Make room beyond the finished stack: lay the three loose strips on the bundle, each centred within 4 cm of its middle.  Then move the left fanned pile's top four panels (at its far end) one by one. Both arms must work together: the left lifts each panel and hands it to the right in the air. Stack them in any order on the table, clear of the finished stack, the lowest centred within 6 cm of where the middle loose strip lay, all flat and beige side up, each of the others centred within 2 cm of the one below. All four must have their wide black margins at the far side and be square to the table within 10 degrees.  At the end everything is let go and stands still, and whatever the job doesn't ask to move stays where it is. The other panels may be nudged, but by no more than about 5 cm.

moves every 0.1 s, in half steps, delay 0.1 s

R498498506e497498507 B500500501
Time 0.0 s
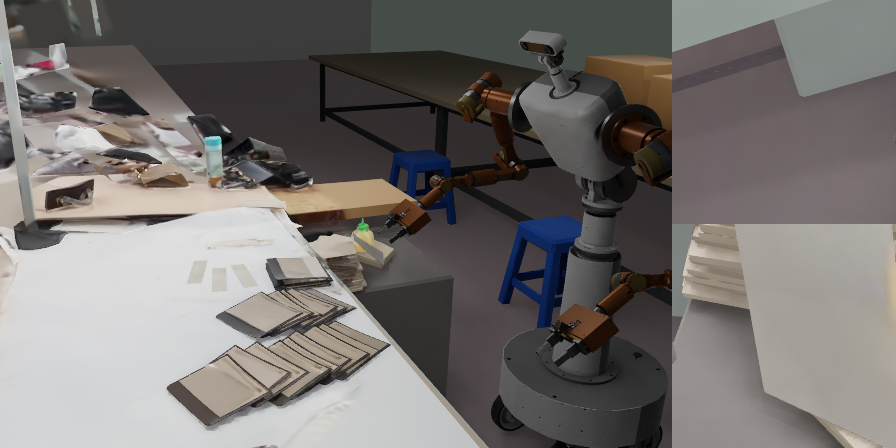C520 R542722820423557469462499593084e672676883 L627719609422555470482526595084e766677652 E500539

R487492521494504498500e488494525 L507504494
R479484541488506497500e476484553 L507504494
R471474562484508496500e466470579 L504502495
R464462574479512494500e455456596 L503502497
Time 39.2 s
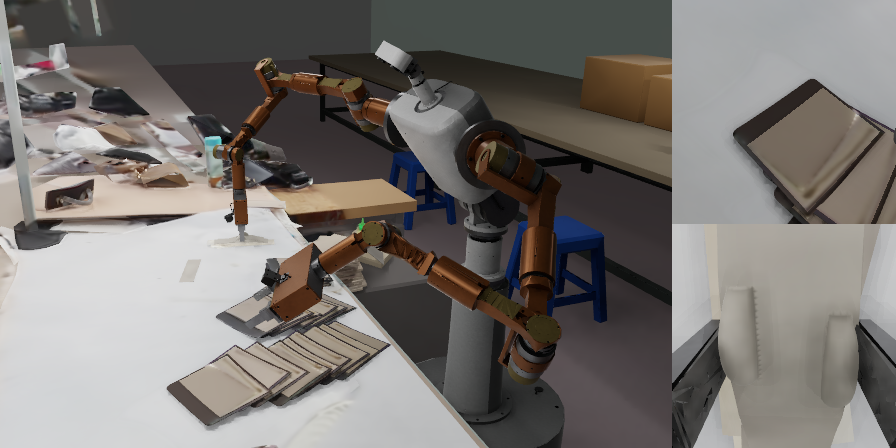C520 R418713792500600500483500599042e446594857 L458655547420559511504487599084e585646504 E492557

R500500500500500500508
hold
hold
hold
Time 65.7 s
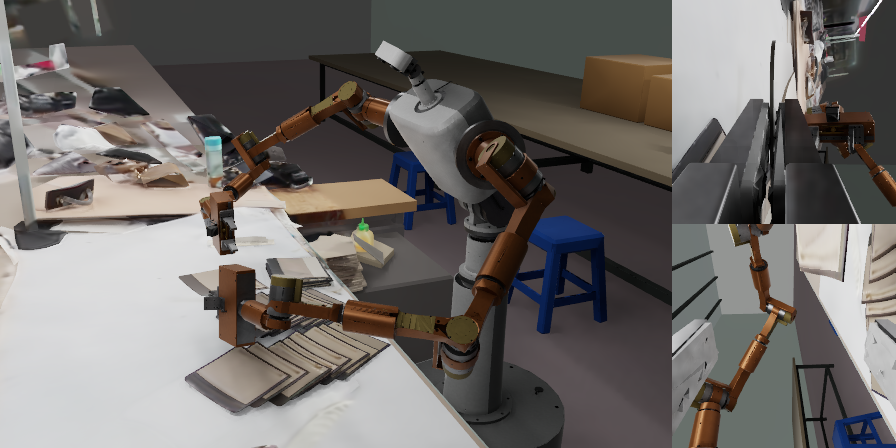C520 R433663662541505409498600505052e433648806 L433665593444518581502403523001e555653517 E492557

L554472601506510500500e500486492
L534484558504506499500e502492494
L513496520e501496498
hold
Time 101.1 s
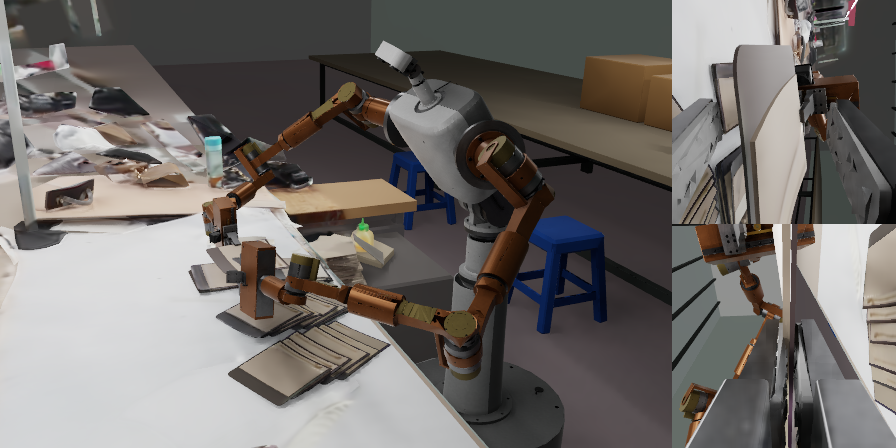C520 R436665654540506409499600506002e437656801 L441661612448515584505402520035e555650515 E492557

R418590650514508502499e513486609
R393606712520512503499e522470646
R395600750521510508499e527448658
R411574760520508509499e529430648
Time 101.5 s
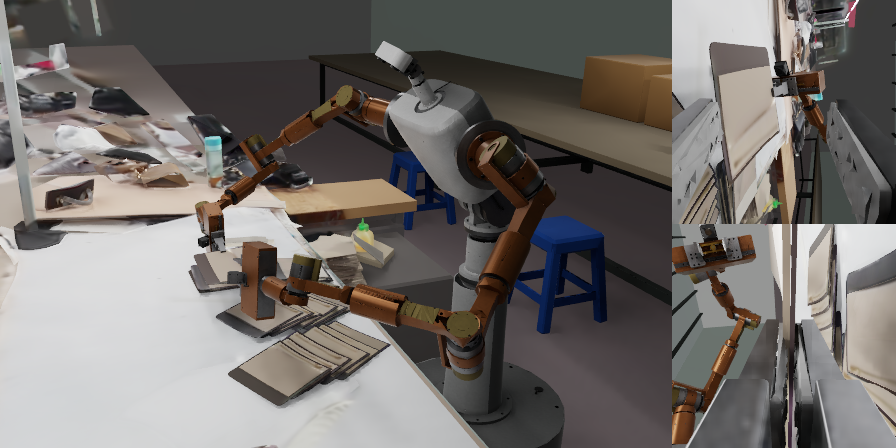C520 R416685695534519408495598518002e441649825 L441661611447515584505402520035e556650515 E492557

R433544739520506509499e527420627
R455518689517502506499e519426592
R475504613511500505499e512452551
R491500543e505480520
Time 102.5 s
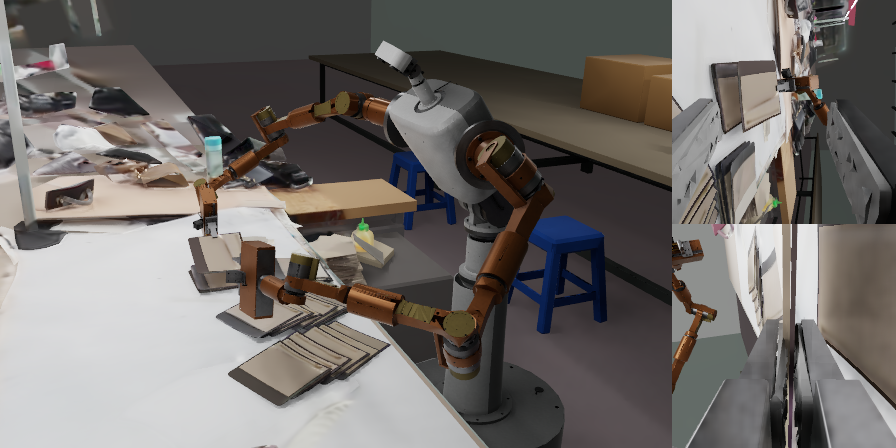C520 R406691736530532410490595530002e446636848 L441661612448515584505402520035e555650515 E492557

R500528498504500501499
R498528500504500501499e508530492
R500522500e512532493
R502524500512500503514
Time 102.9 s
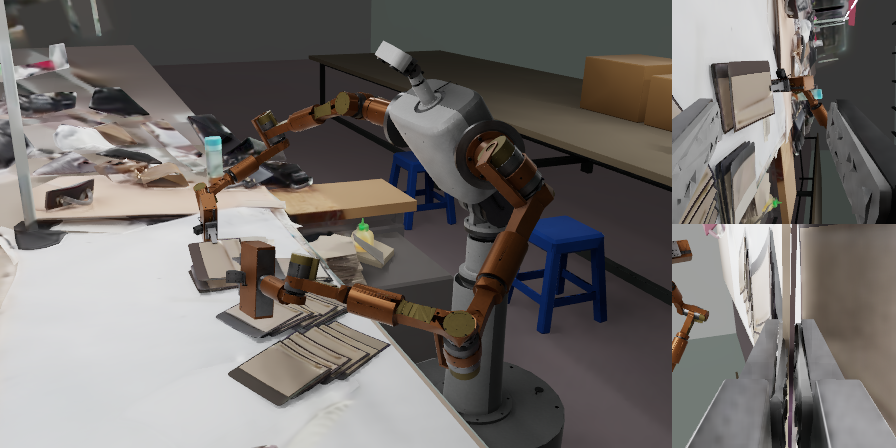C520 R406696736530534411489594532002e447639846 L441661612448515584505402520035e555650515 E492557

R500530500523500508509
R498522500519500507500
R498518500521500507505
R500524500529500509506
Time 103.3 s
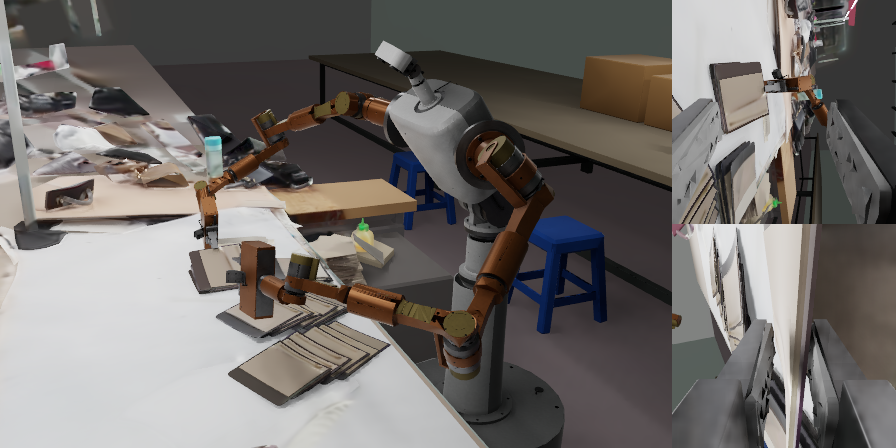C520 R406703736528549417486587547014e445637846 L441661612448515584505402520035e555650515 E492557

R500524500530498512507
R497522497530498512505
R499518498524500510505
R499512498520500509500
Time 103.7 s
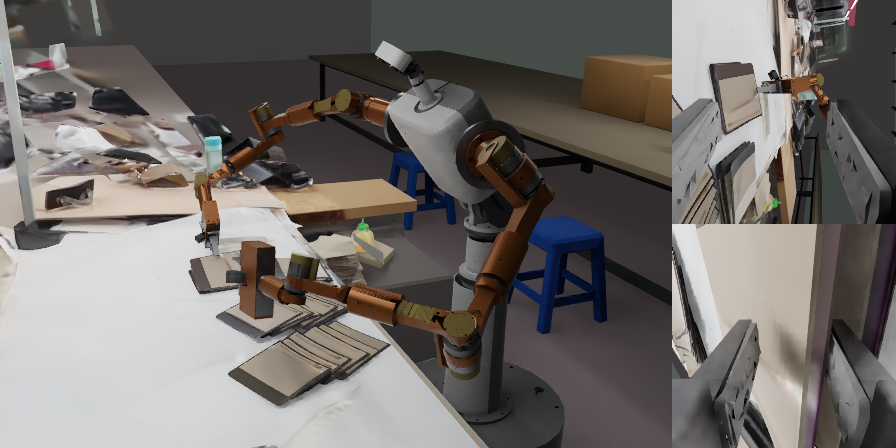C520 R406708736524567430479574564024e443632846 L441661612448515584505402520035e555650515 E492557

R496506509511500505509
R491498520501498502508
R491500527
R493500519
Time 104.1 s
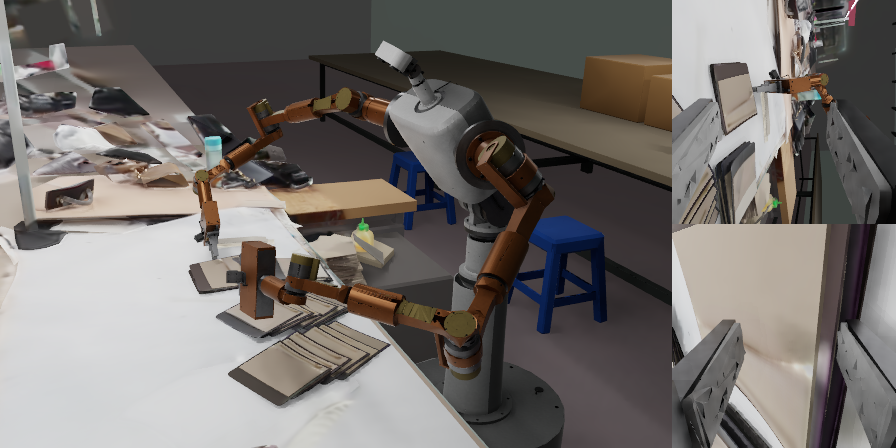C520 R405708738523571433477571567032e442629846 L441661612448515584505402520035e555650515 E492557

R495488513500502498509
R495478513500502500509
R495476513
R497474512
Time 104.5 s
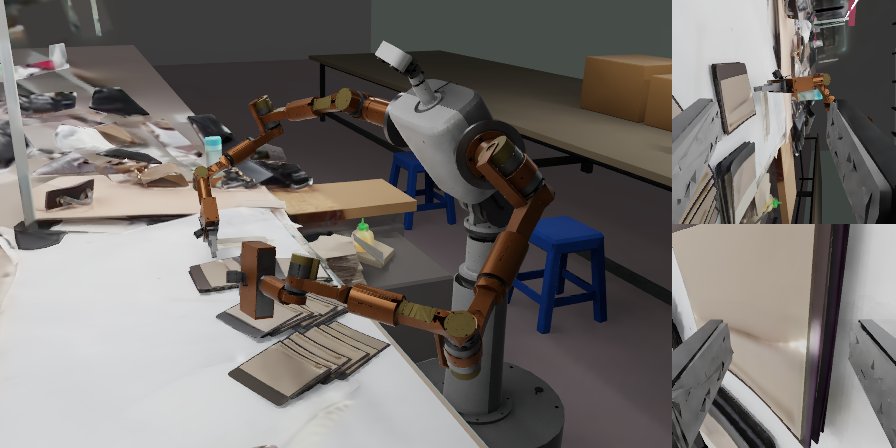C520 R404706742523571433478571567041e442626848 L441661612448515584505402520035e555650515 E492557

R495474511
R496484507
R496484507
R498478510
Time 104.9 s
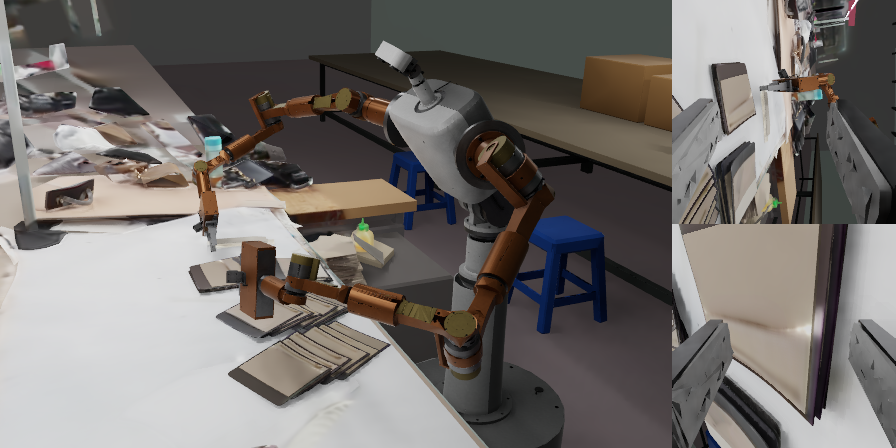C520 R403702744522571433478571567041e442623850 L441661612448515584505402520035e555650515 E492557

R498474510
R497484505
R498494501
hold
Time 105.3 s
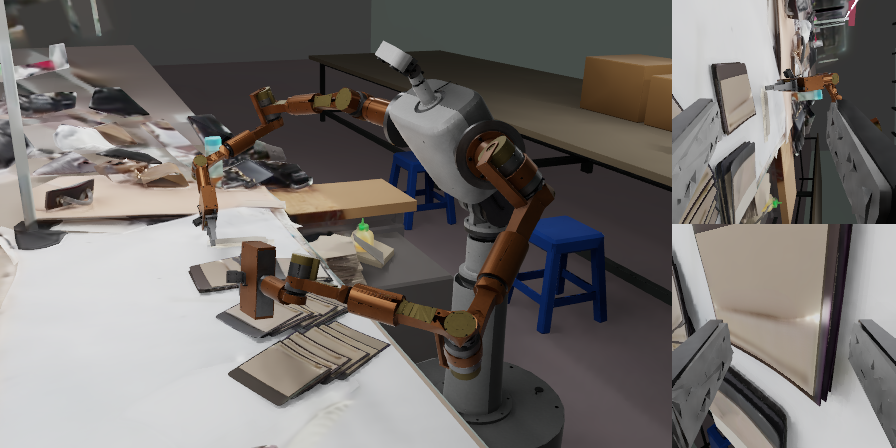C520 R403698746522571433477570567041e442621850 L441661612448515584505402520036e555650515 E492557

hold
R507496473495498497500e497514489
R522484405477498492500e488544466
R545462324455496489500e479576435
R568434266442494483500e472594400
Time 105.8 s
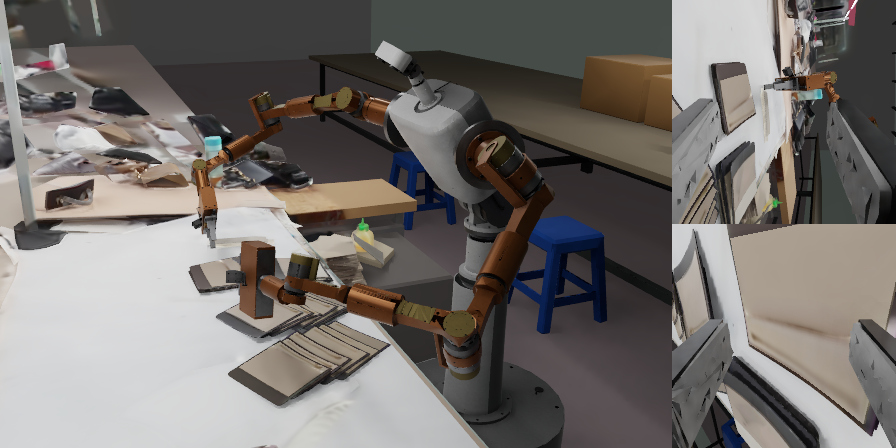C520 R407694727526558423480582554041e440628842 L441661612448515584505402520036e555650515 E492557

R585402239438492478500e469596370
R596380242440490477500e469584352
R599376273450490477500e475562353
R586394326464492480500e484540376
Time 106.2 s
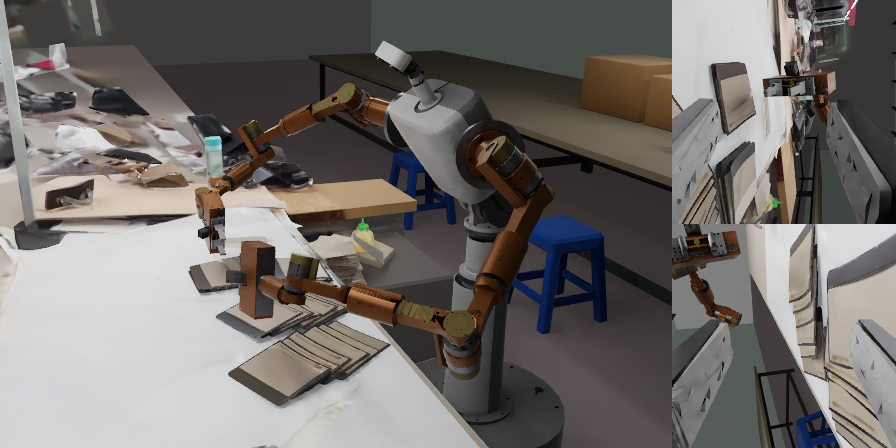C520 R426671675537516409494599515041e435644819 L441661612448515584505402521036e555650515 E492557

R559434397478494488500e491522421
R524474461493496496500e496506468
R504494493
hold
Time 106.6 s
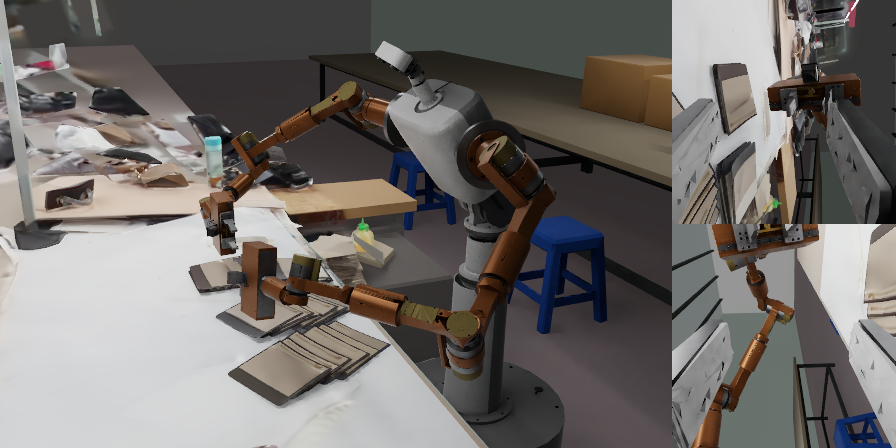C520 R434662661541505409499600505041e433648805 L441661611447515584505402521036e556650515 E492557

hold
hold
L505514489499498498500e509502496
L524548457493494488500e537504485
L547592413486490476500e572500471
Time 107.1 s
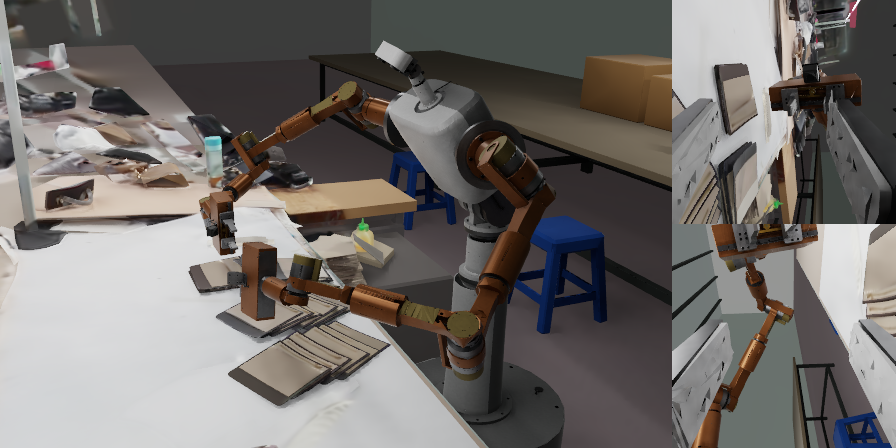C520 R433663661541505409499600505041e433648805 L442663609447517583503402522036e559650514 E492557

L572624374477486467500e599492461
L592636348471480462500e616482457
L606634335467476461500e620468456
L610618336464476462500e611456462
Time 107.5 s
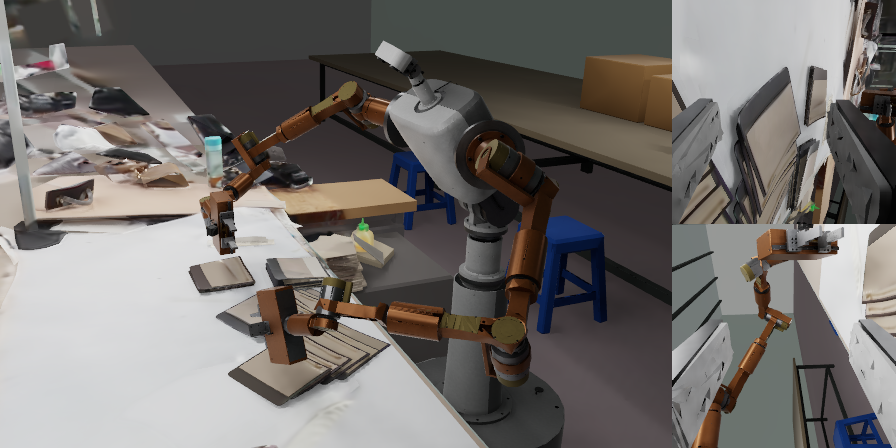C520 R433663662540505409499600505041e433648806 L457688583445544571475410536036e577648507 E492557

L604590349468478465500e593452468
L584560381473482475500e570456477
L554536427483490485500e540470488
L521514472493496494500e516488496
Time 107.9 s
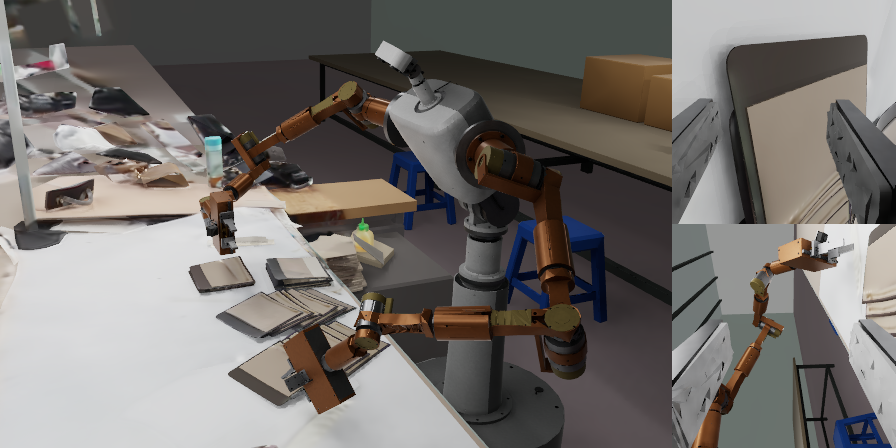C520 R433663661541505409499600505041e433648806 L476704554448569551451427548036e595639500 E492557

L503502495
hold
hold
hold
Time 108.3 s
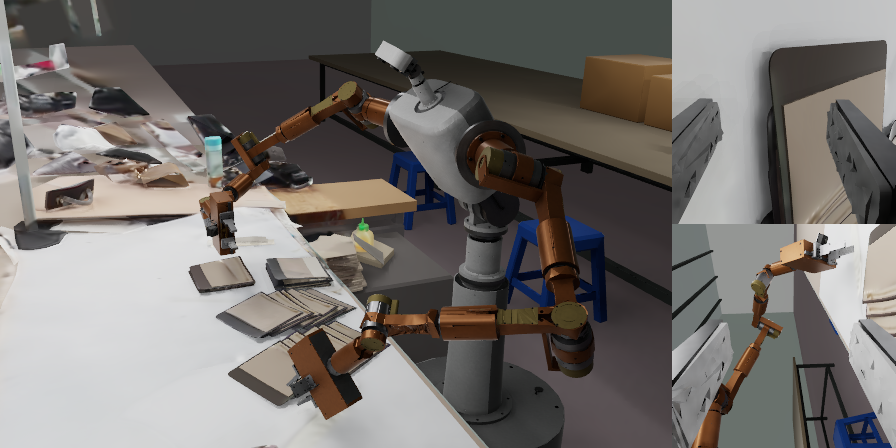C520 R433663661541505409499600505041e433649804 L478706552448570549449429549036e597638500 E492557

R505508489502500501500e499502489
R524532457511496499500e496506453
R551562414522488495500e494506405
R579582378529484499500e492498362
R597594362538482505500e497482334
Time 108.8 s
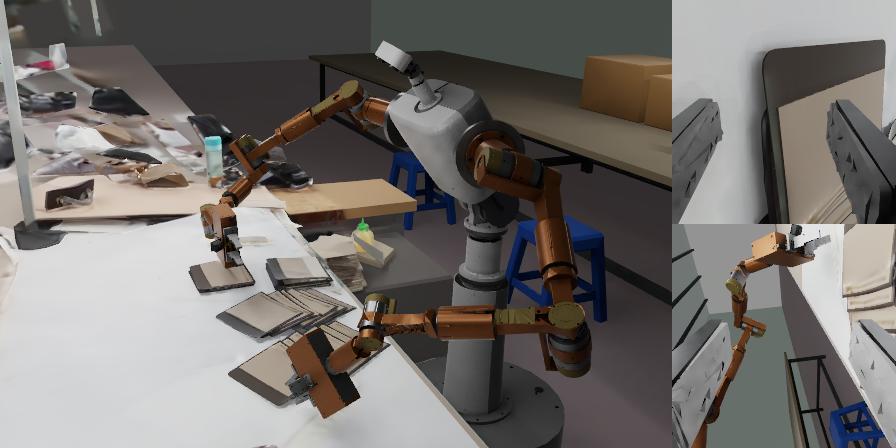C520 R440674650545515412500598518041e433649792 L477706553449570549449429549036e596638500 E492557

R613598355544480513500e507464310
R605592362545482526500e518444305
R587578376543484536500e533426310
R560560395537490540500e545418330
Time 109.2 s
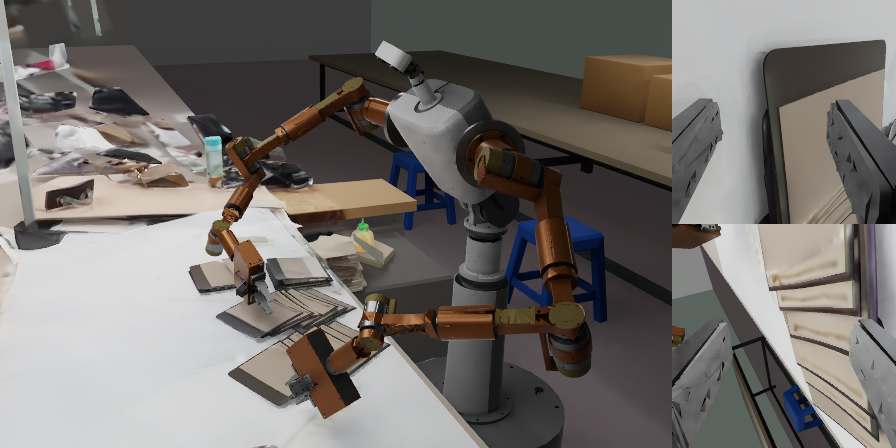C520 R461695621551548429485586548041e435641756 L477706553449570549449429549036e596638500 E492557

R534536416529494540500e549422362
R512518437520498536500e545436398
R502504461511500523500e530460440
R500500484504498509500e514484477
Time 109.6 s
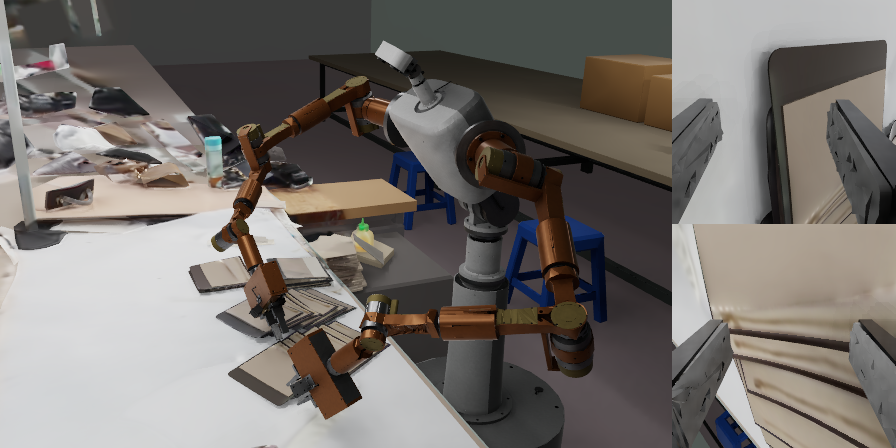C520 R468702605538572442463569562041e443627729 L478706552448570549449429549036e597638500 E492557

hold
hold
hold
hold
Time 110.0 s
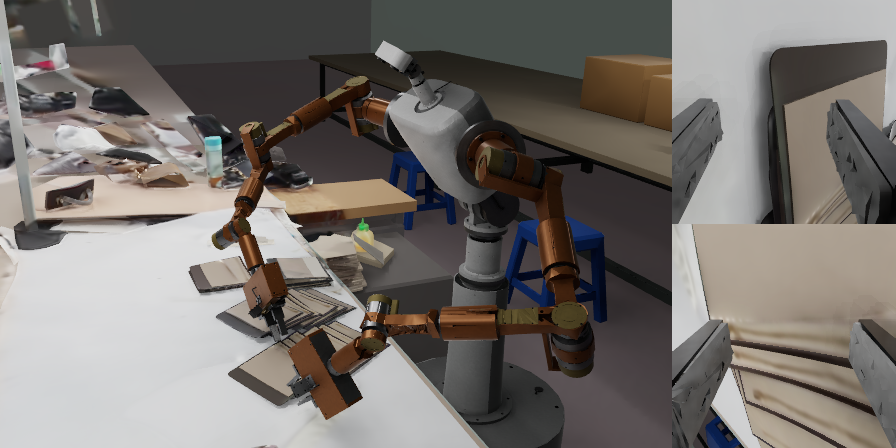C520 R467702603536574443461567563041e444625726 L478706552448570549449429549036e597638500 E492557

R500504500
R502506501
R500508500
R500508500
R500508500
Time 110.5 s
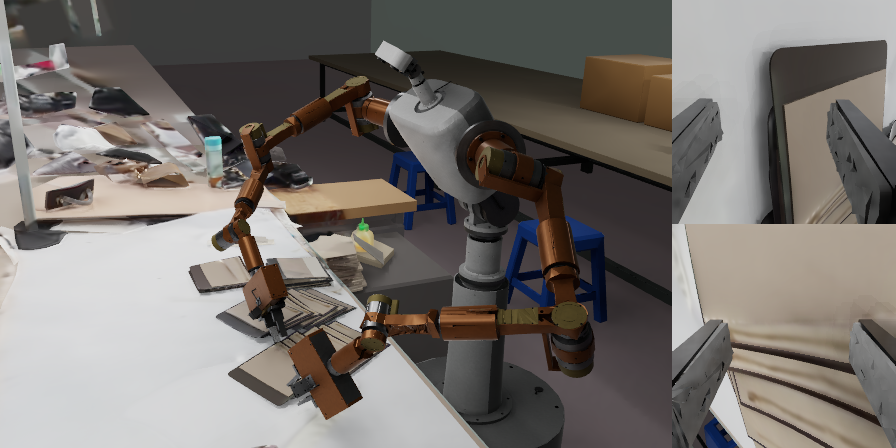C520 R467704604536574443461567563041e445626726 L478706552448570549449429549036e597638500 E492557

R500508500
R500508500
R500508500
R499510502
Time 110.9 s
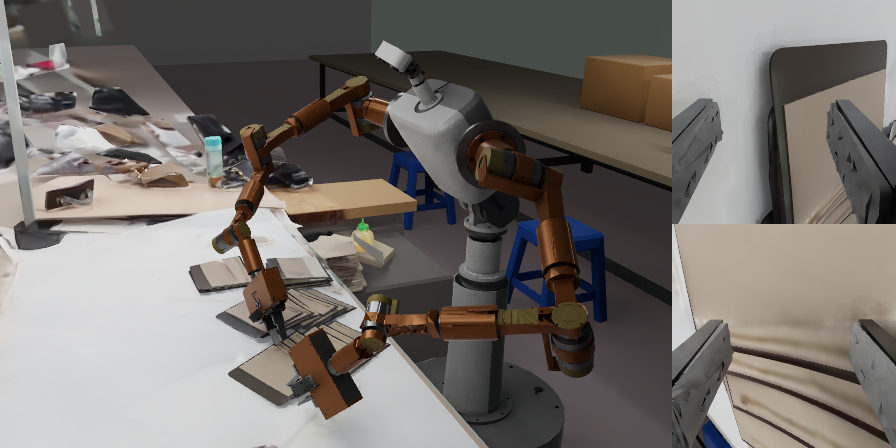C520 R467705604536575444461567563041e445627726 L478706552448570549449429549036e597638500 E492557

R500510500
R500506500
hold
hold
